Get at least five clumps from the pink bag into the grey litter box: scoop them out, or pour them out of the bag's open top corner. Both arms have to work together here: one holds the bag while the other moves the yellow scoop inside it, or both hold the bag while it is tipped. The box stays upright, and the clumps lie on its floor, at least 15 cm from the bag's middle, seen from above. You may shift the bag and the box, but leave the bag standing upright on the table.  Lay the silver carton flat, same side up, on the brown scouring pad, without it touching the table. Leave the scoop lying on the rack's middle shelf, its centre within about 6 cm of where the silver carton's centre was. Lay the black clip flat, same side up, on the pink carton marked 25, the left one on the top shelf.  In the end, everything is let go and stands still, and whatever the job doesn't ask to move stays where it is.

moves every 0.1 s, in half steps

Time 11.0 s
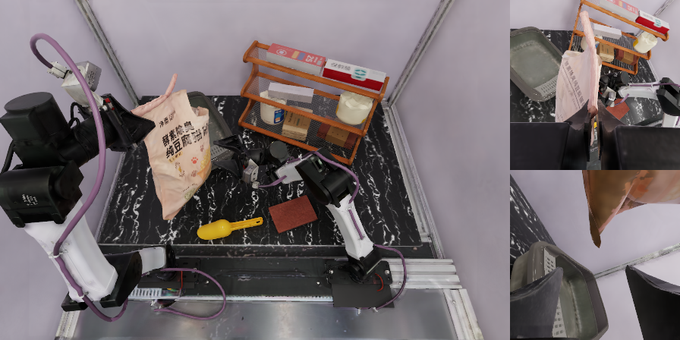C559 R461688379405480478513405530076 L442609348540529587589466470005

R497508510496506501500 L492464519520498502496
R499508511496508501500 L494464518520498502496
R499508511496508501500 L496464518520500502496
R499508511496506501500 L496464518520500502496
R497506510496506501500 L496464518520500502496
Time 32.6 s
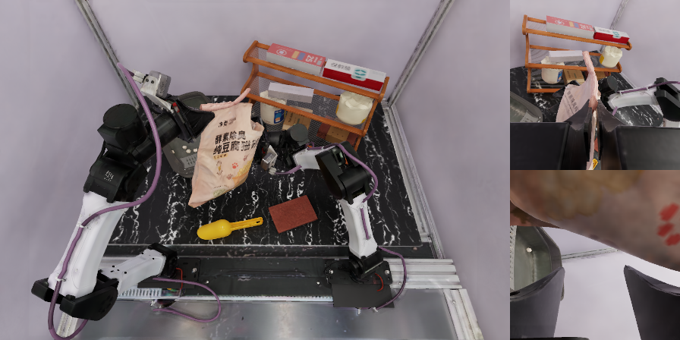C559 R477678392403484483516401501071 L470620364565502576572467439005

R537584547489498483500 L541514481520526480496
R536586546486498483500 L528508471524520479496
R529588541485498484500 L520504464526518477496
R530590542482500484500 L515502460528516478496
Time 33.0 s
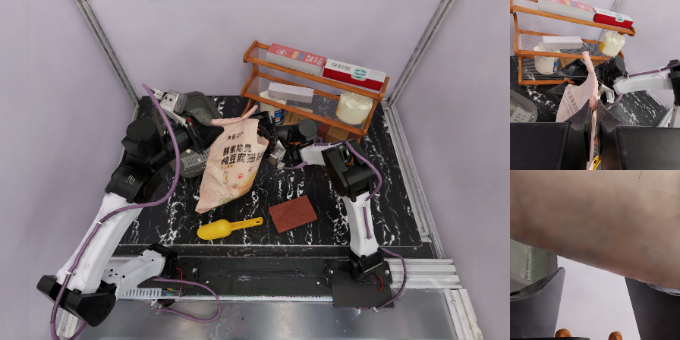C559 R485676398402486484515401495070 L474638366569505573569466437005

R538588549480504485500 L512500460528514478496
R543588552479506486500 L510496464527514476496
R546586553477508487500 L510494467527512476496
R544584550476508488500 L505486471527512476496
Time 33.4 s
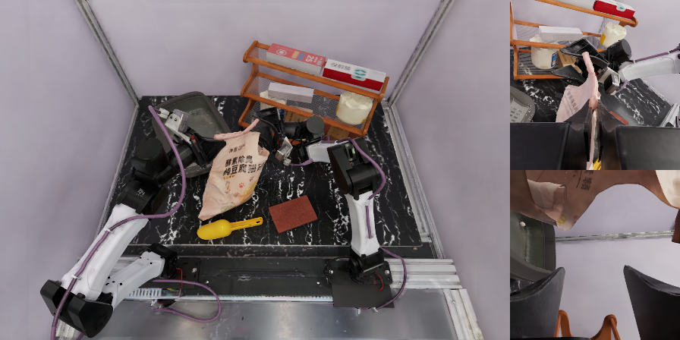C559 R492676403402487488514401492070 L474649364570501572568467434005

R544582550476508488500 L500498474523512477496
R544580547473510488500 L491510479517514479496
R547578547471512489500 L482524481510516480496
R561572552465518492500 L475532484504516482496
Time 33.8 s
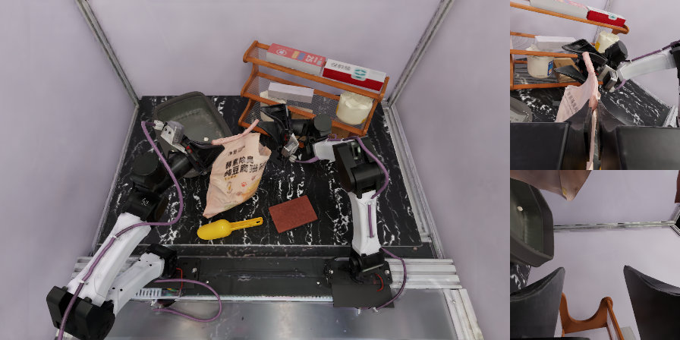C559 R499676407401487495513401490070 L472652363572489569563468429005

R572566556459524494500 L473540485500516484496
R582560560449532499500 L472548487496516485496
R586556565441538503500 L470554491495516487496
R579562562432540507500 L468560492491516489496
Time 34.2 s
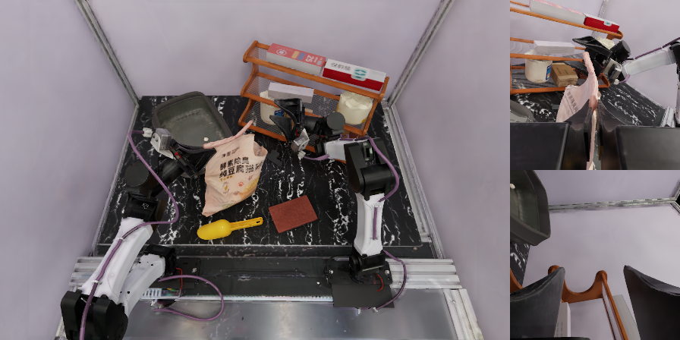C559 R511673412402485509515401494070 L466655363574480565557467425005

R571568559425540511500 L468566495490518490496
R563576555420538514500 L469572499485516491496
R558582554418536516500 L466576502483514491496
R553586552417534517500 L471578502479512493496
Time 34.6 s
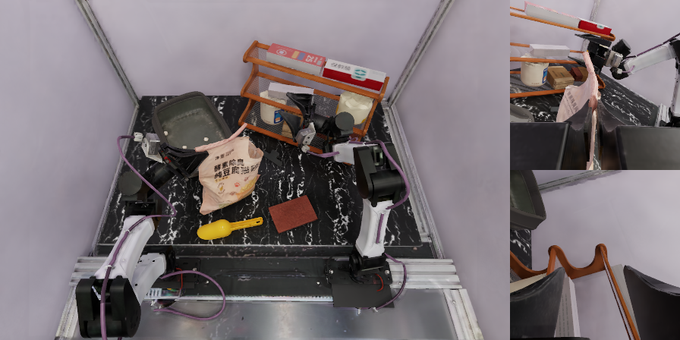C559 R518669415405481526522403508070 L461657362576474559551467420005

R551590549415534518500 L474578505478510494496
R549592543415532521500 L479578506476506496496
R545596538416532523500 L482578509472504497496
R543600535416532525500 L486574511470500498496
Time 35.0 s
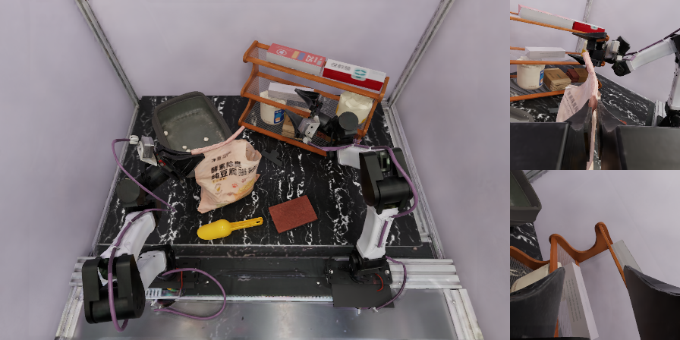C559 R524668418412479543534410525070 L458659361579470554546470416005

R541604534416532525500 L488572514468498497496
R537606532417530527500 L490572516466496499496
R534606527418528528500 L489570519465494497496
R528610523418528528500 L487570523464494496496
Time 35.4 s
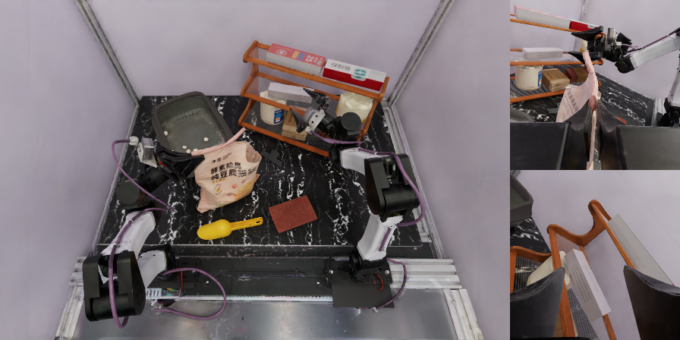C559 R529667419422479559551423538070 L458659360580470551544472415005

R525614519419526530500 L487570523462494497496
R522614516421526532500 L488568524462494497496
R519616511422524530500 L491566525462494497496
R513614510433518522500 L494566522465496497496
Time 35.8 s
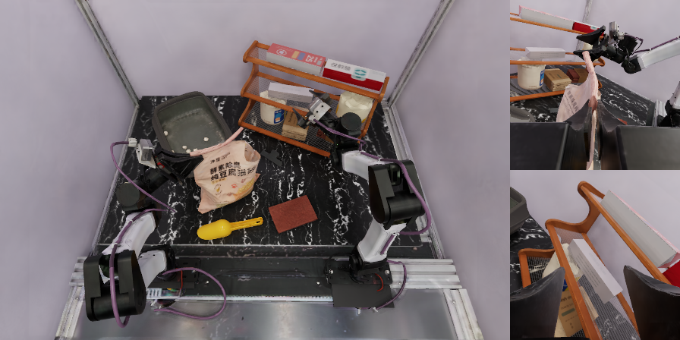C559 R534668420435482574568444547070 L457660360578469554546470416005

R512614509436518522500 L496562521466498499496
R512616506434520523500 L498560517467502500496
R507616505441516518500 L500558516467502500496
R504610505450510511500 L501554514467502500496
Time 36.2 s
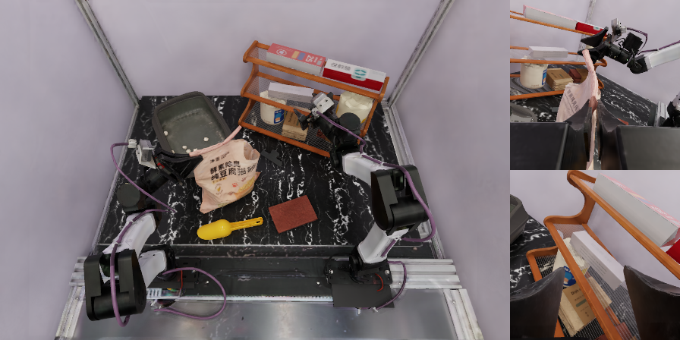C559 R535669419443486581578459548070 L457661361577469555547470417005

R502604509460504504500 L501550512470504501496
R499606508464500500500 L503544510470504498496
R496606508466500499500 L503538508470504498496
R495602507468498497500 L505532503472506497496
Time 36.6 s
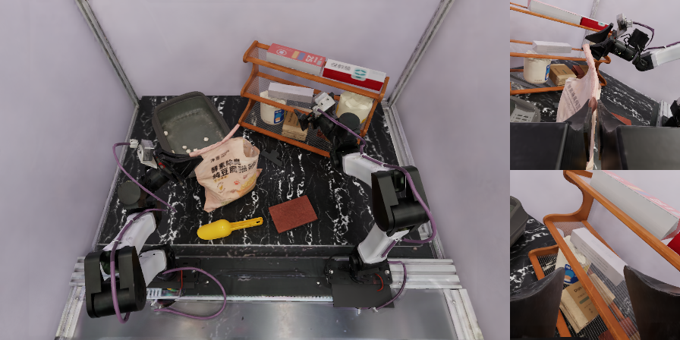C559 R536671419445488583580464548070 L456664363577472557549468419005

R495596507472498497500 L507530502473506498496
R496582508476498496500 L507530502475506497496
R495562507485498497500 L505528503475506497496
R497530502492498499500 L505528503476506496496
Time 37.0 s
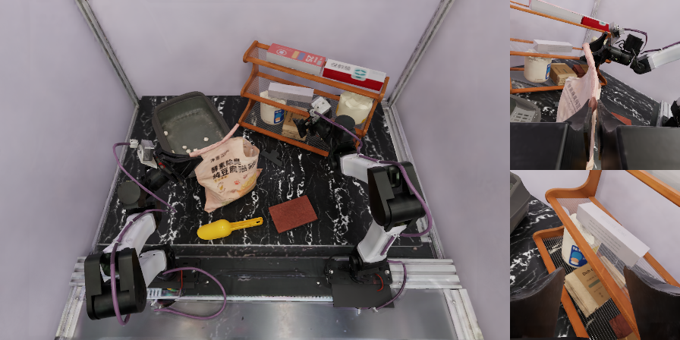C559 R536683420445500583579469552070 L456664363577472558549468419005

L505528503476506496496
R497486500 L507528502476506496496
R497484500 L507526502476506496496
R497484500 L507526502476506496496
R500484500 L505528503476506496496
R498484501 L507526502476506496496
R500486500 L505528503476506496496
R497486500 L507526502476506496496
R498486501 L505526503476506496496
R498486501 L507526502476506496496
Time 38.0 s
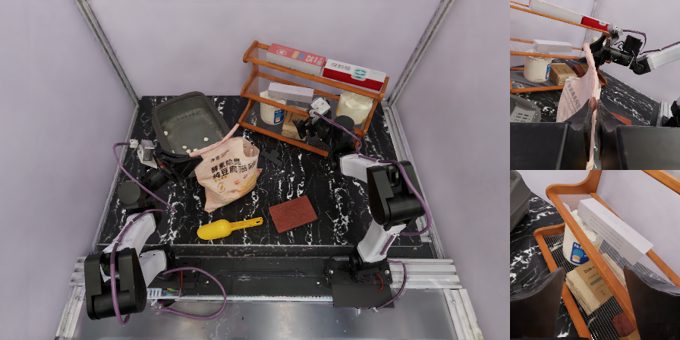C559 R536684420445501583579469553070 L456664363577472558549468419005

R500486500 L507526502476506496496
R500488500 L505526503476506496496
R500490500 L507526502476506496496
R500490500 L507526502476506496496
R500492500 L507526502476506496496
R500492500 L507526502476506496496
R505496496492508509500 L507526502476506496496
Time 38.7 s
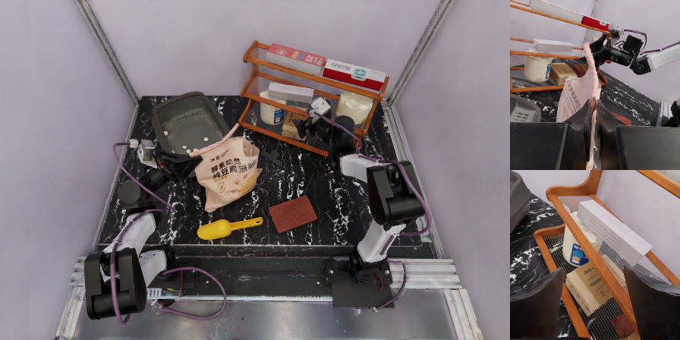C559 R536684420445500583579469553070 L456664363576472558549467419005

R511500494481516518500 L507526502476506496496
R514504489471524528500 L507526502476506496496
R519516485463530531500 L507526502476506496496
R525534493457534533500 L507524502478506497496
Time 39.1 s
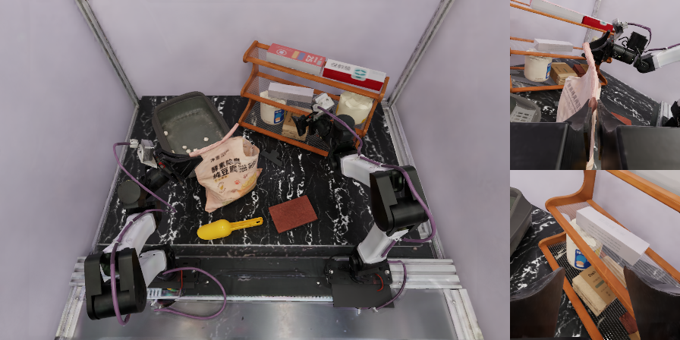C559 R536679419451499587586482548070 L456664363576472558549467420005

R530550499455534533500 L507524502478506497496
R531560524461528525500 L507524502479506496496
R530558542470522516500 L507524499479506496496
R522546541479514509500 L508524501479508496496
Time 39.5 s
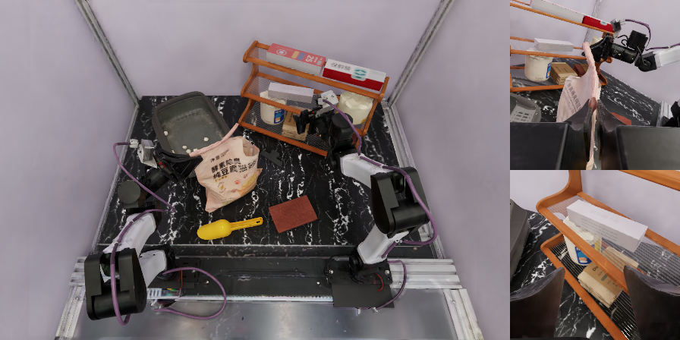C559 R538681420459504591591499541070 L456664363576473559550467420005

R521548547482510504500 L508524501479506496496
R525554541484510500500 L508524501479506496496
R525552544486508498500 L507522499479506496496
R521550540486506498500 L506524501479506496496
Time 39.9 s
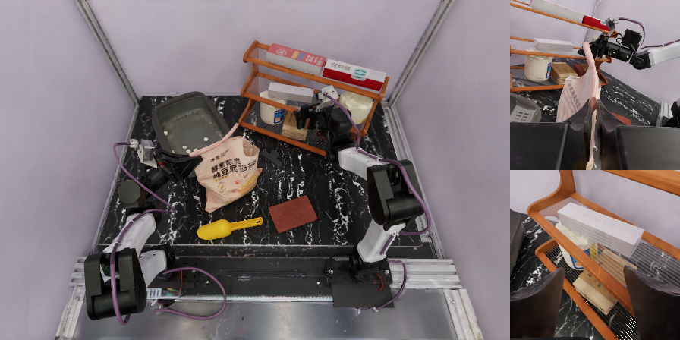C559 R539682425461505592592501539070 L456665363576473559550467420005

R518546529488506497500 L506524501479506496496
R516542523489504499500 L507524502479506496496
R514542522489504499500 L506524501479506496496
R515544526489504499500 L504524502479506496496
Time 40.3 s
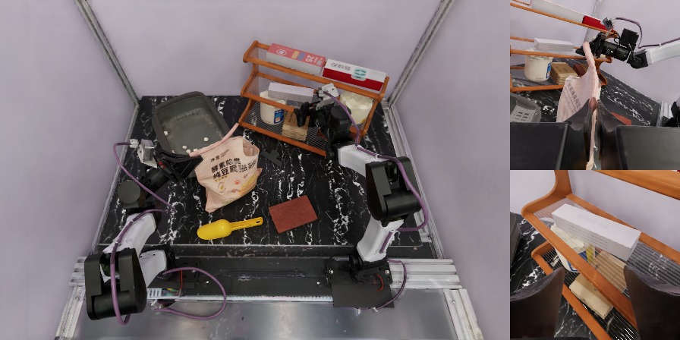C559 R540683428462505592592501538070 L456665363576473559550467420005

R516544530489504499500 L504524502479506496496
R517544528488504497500 L506524501479506496496
R514542522489504499500 L507522499479506496496
R511542514488502497500 L507522499479506496496
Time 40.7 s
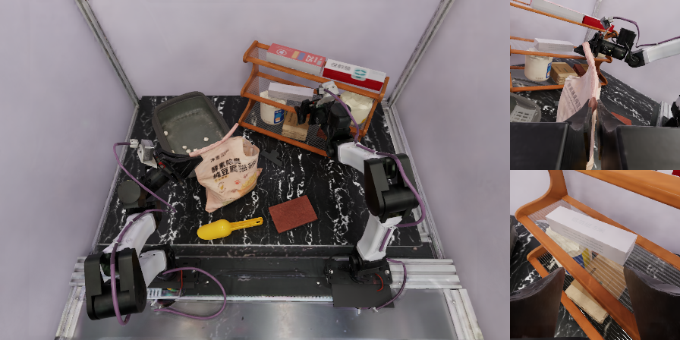C559 R540684431463505593593501537070 L456665363576473559550466420005

R510542510488502497500 L506524501479506496496
R510542510488502497500 L506522501480506498496
R510542510488502497500 L506518498482506496496
R510544510488502497500 L506512495488506497496
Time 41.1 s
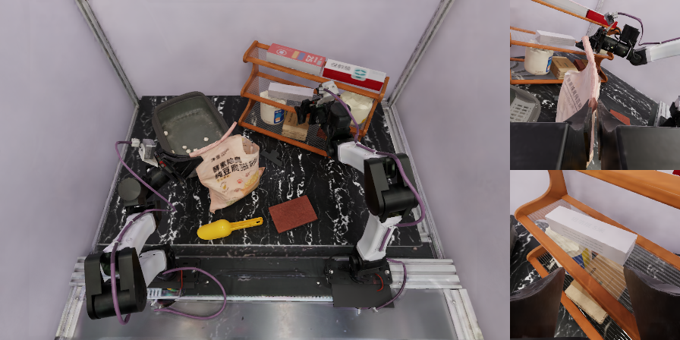C559 R541685432463506593593502537070 L455667364576476561550461422005

R511540507490502497500 L508504494492506496496
R508530504493502498500 L507498492496506498496
R503512500 L507496492498506497496
L505496493
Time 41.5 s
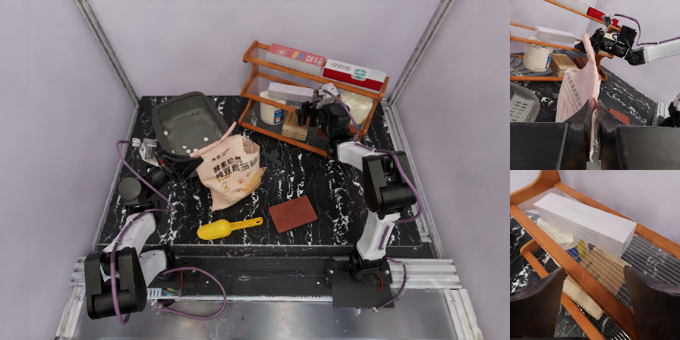C559 R542689432464511593593503536070 L455668364576477561549460423005

L505494493
L505494493
L505494493
L505492493
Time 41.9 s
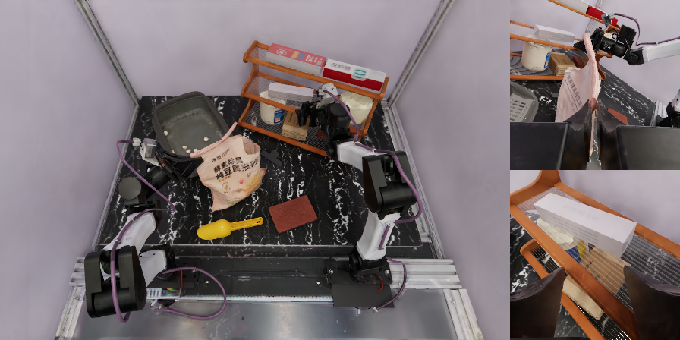C559 R542689432464511593593503536070 L455669364576478560548458423005

L505492493
L503492495
L502492496
L500492497
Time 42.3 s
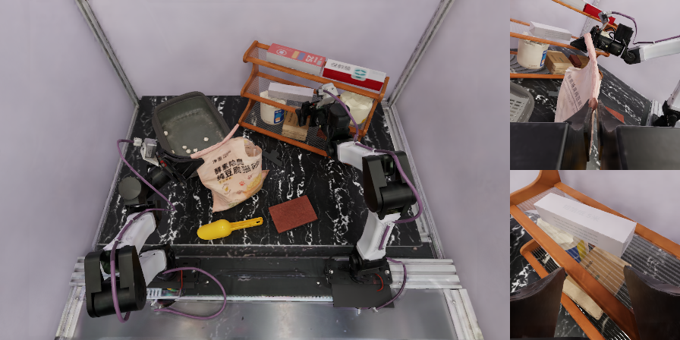C559 R542689432464511593593503536070 L456669363578478559546457423005

L500492500
L498492501506496501496
L498492501506496501496
L498494501506496501496
L497494502506496501496
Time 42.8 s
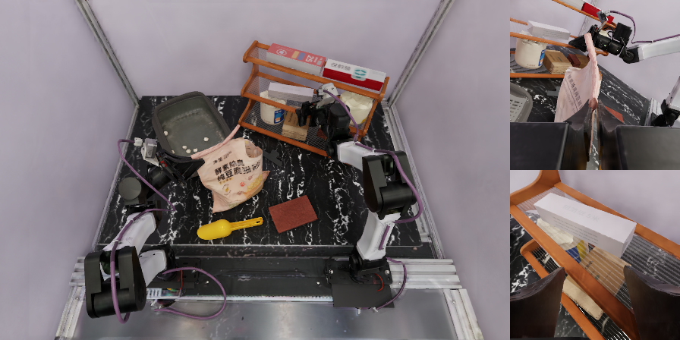C559 R542689432464511593593502536070 L456669363578478558546457422005

L495494504506496501496
L495494504506496501496
L495494504506496501496
L495494504506496501496
L495494504506496501496
R498502514 L495494504506496501526
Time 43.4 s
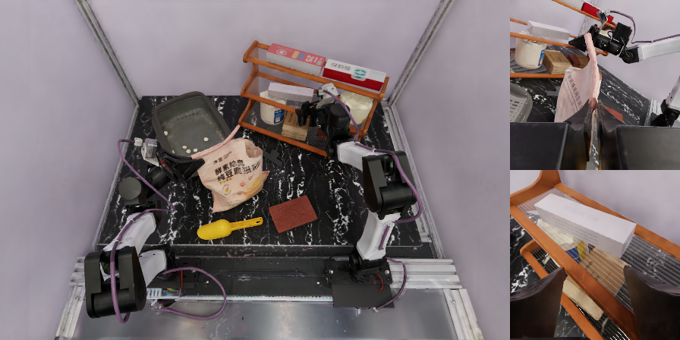C559 R542689432464510593593502536070 L456669363578478558546457422006

R497502528 L495496504504496502526
R493500543 L495498504504498502540
R492500557502502499500 L495506509501498502532
R484496551502498499500 L493512513497498500540
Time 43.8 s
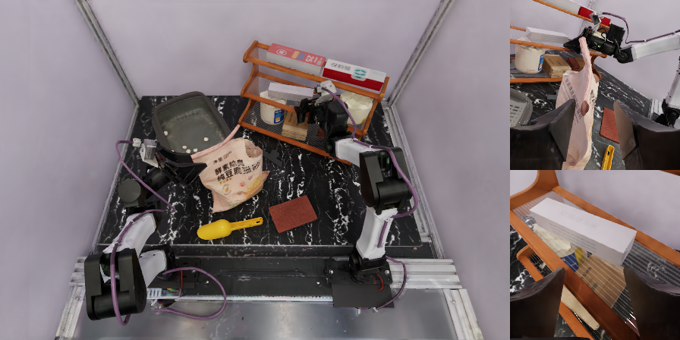C559 R541689437464509593593502536070 L457667362579476557546461420056

R477498538499496498500 L491514515494496499525
R467502516497490500500 L477514506493490501512
R458502502497484500500 L461514495492484503500
R453504491497482500500 L444516483491480505500
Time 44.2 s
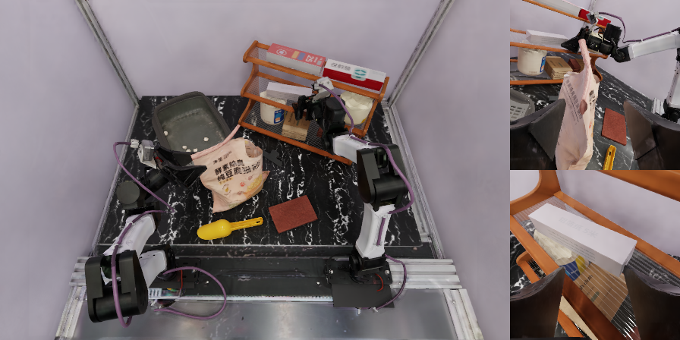C559 R538689440461508592592501539070 L455665360577475558548464420074

R450506488497480500500 L435522482485476504500
R457506490497482500500 L442530487478480502500
R460506491496482498500 L453536491476484498500
R465506492497484500500 L458538495475488497500
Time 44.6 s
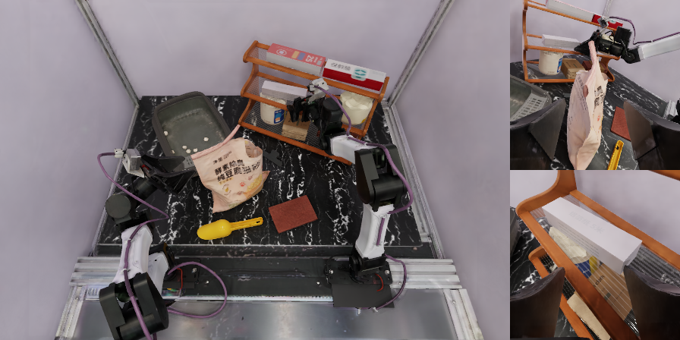C559 R534689438456508589590501544070 L447664357572476565557468425074

R467506493496486501500 L462538497475488494500
R469506493496486501500 L466532499478490494500
R472506494496488501500 L472528499479492493500
R478506497496490501500 L477526503482494494500
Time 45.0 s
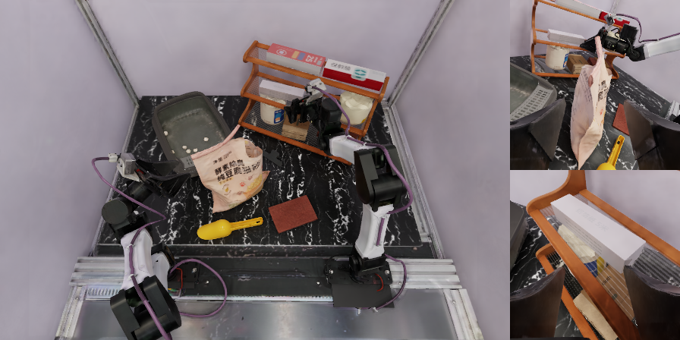C559 R531689437451508587587501549070 L443665354569479569561466428074

R476506496494490499500 L482526506482494494500
R473506495494490499500 L486524508484496492500
R472506494494488499500 L486522511487496493500
R473506495497490500500 L485524514487494493500
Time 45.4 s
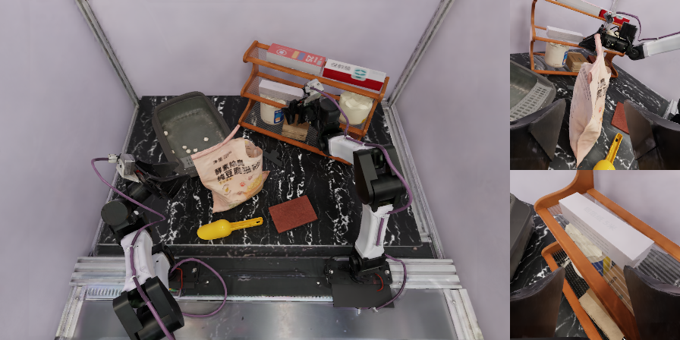C559 R528689435448508585585501552070 L443666354570480569561465429074

R483504498497492500500 L485520514488494494500
R488504501 L487518513488494494500
R492504503 L489514511492496496500
R494504505 L493508508496496498500
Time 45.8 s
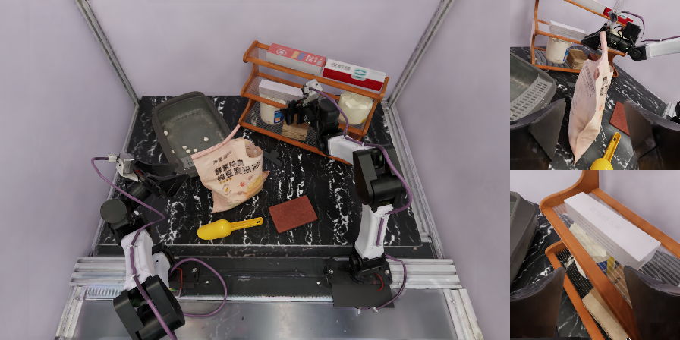C559 R527689435446508584584501554070 L442668355568482571561459432074

R494504505 L495504504
R495504504
R497504505
R497504505 L500496500
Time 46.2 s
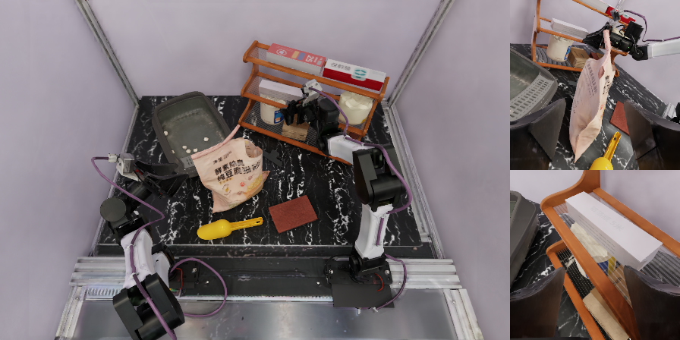C559 R527689435446508584584502554070 L441669355568483572561458433074

R498502504 L500496500
L498496501
hold
hold
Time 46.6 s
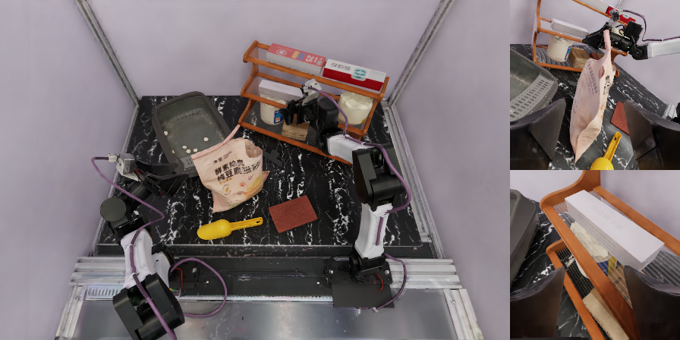C559 R526690435445510583584502555070 L441669355567483572561458433074

L500496500
L500496500
hold
R509498498
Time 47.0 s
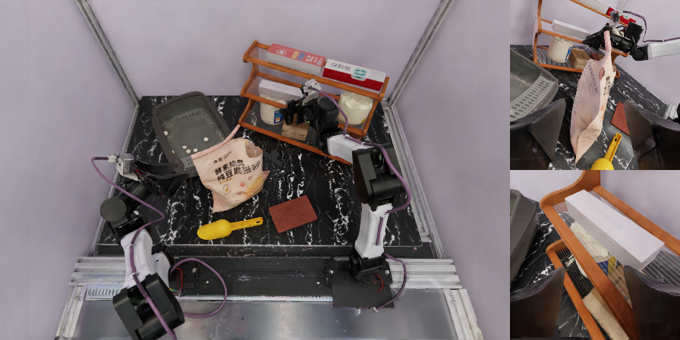C559 R526690435445510583584502555070 L441669355567483572562459433074

R519498495
R525498503503502498514
R530498509506502495514
R536496520512504493510
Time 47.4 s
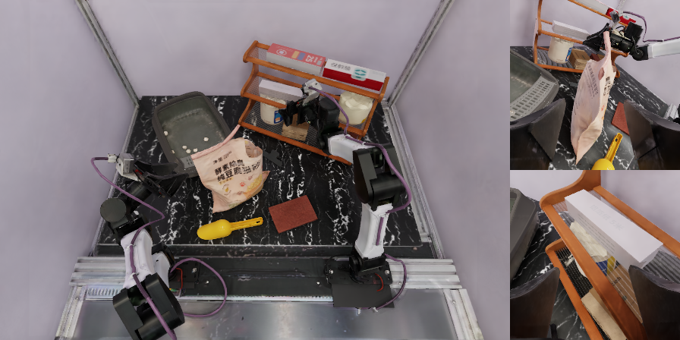C559 R527690436445510583583501555084 L441668355567483572562459433074

R536496530515506490500
R534494540520506490500
R530490545523506490500
R530484542523506490500
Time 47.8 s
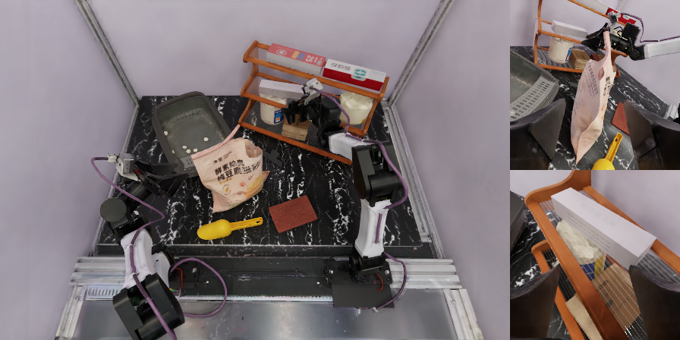C559 R530691440446509584584495554084 L441668355567483572562459433074

R530480538521504491500
R527480527518506494500
R531484524515508496500
R528486529512512499500
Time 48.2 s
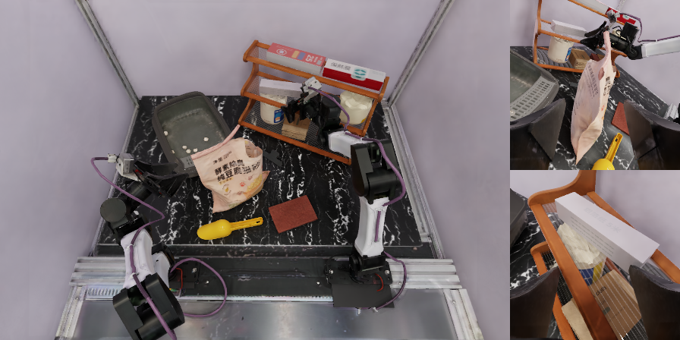C559 R529690442443506582581490558084 L441668355567483572562459433074

R524488534510512500500
R526490536510514500500
R522494531507512499500
R519498528504512499500
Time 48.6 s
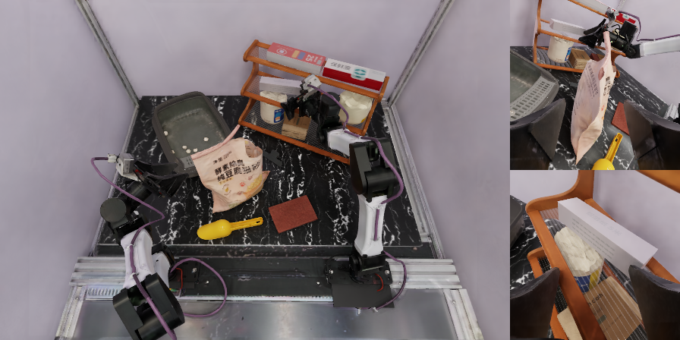C559 R529688445443503582581488557084 L441668355567483572562459433074

R516504530503512500500
R517512528500512500500
R515522526497512500500
R513524526496512498500
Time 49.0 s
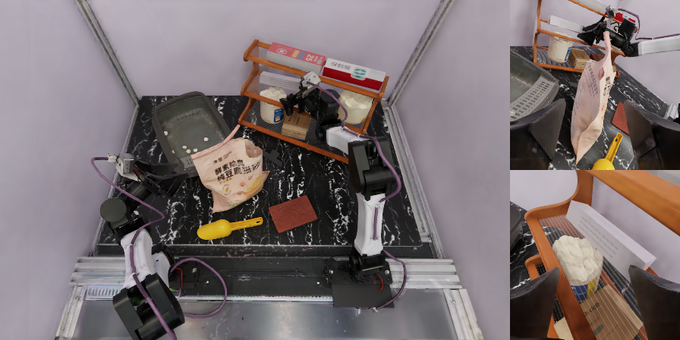C559 R528686448443500582581486557083 L441668355567483572562459433074

R516526523496512498500
R520526520493512498500
R524526514493512498500
R524526514493512498500
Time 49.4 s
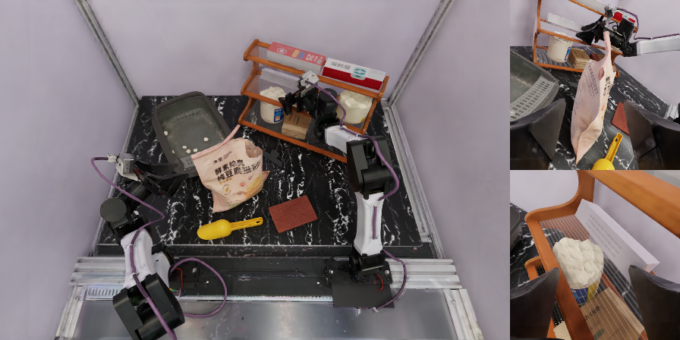C559 R527686449443499582581486557083 L441668355567483572562459433074

R524526514493512498500
R525526513493512498500
R524526512493512498500
R523526510493512498500
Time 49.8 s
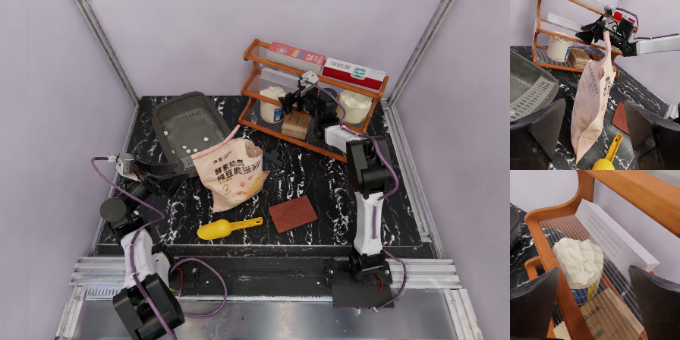C559 R527686449443499582581485556083 L441668355567483572562459433074

R522526508493512498500
R519524505493512501500
R516522500491510502500
R513522495490510503500
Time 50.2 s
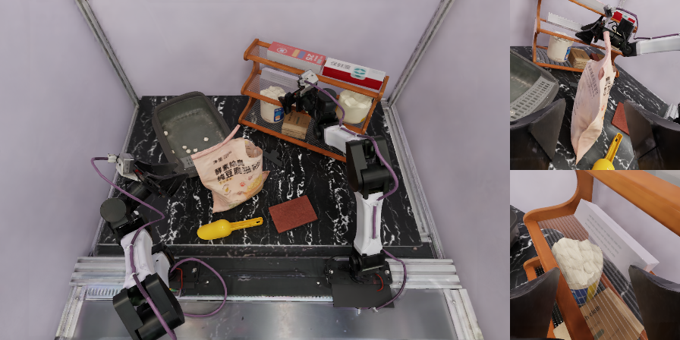C559 R527686449444499583582485555083 L441668355567483572562459433074

R510520490488510504500
R508520484488510507500
R504520476486508508500
R504520469483508511500
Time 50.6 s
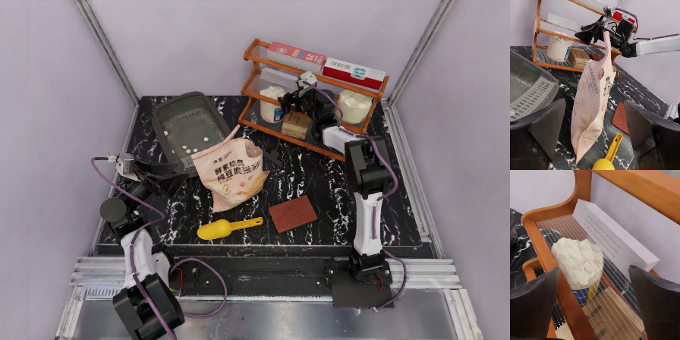C559 R526687449447500585584487553083 L441668355567483572562459433074

R502514463483508514500
R503504462485510514500
R502486460491512515500
R496486460494514512500
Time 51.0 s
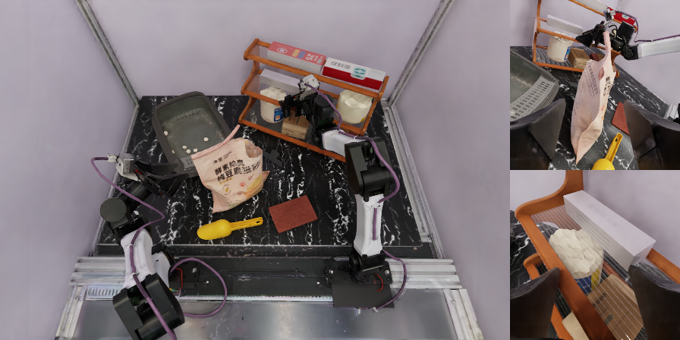C559 R529691447455503589589494546083 L441668355567483572562459433074

R491484459496514511500
R490482465497516510500
R493482468499518508500
R495480474501520507500
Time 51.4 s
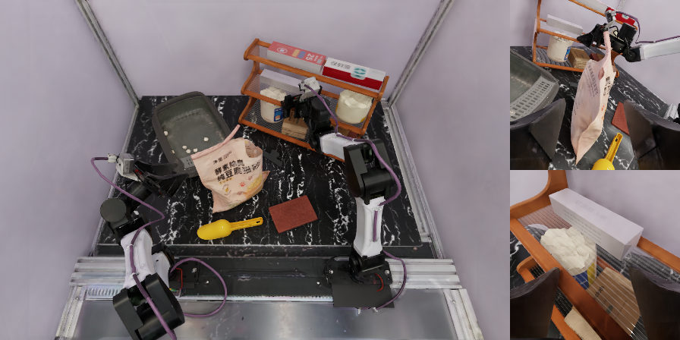C559 R531691445465504594594497535083 L441668355567483572562459433074

R499480476501522507500
R499480486502520506500
R499480496502520506500
R498478507504514505500
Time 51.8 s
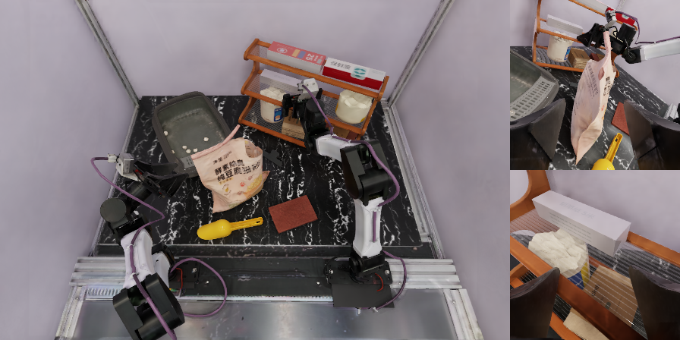C559 R533691446481505598598498519083 L441668355567483572562459433074

R494478518504510505500
R484476515505502503500
R477476516505498503500
R473476511505494503500
